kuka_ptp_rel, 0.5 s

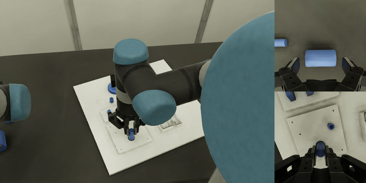R joints -168 -92 138 -136 -90 12, 321 -44 61, 0 0 -100, 0 -100 0, 15. L joints -184 -88 138 -139 -90 71, 377 354 45, 0 -1 -100, -97 -25 1, 76. Camera -127 22 700, 68 -13 -72, -17 -98 1

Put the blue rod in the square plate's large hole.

R: PTP_REL {A1 0.04, A2 -0.06, A3 0.01, A4 0.08, A5 -0.03, A6 0.07}
R: GRIP(27.0)
L: PTP_REL {A1 0.00, A2 0.87, A3 0.32, A4 -1.20, A5 0.00, A6 -0.34}
L: GRIP(63.6)
